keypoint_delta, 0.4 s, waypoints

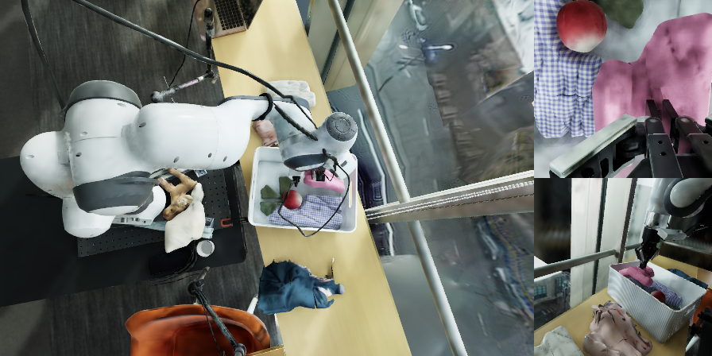R 174 863 217, 4 100 -1, 8 1 100, 9. Camera 1075, 0 98 20, 100 0 0

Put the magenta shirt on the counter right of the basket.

R517380363473501528471498509
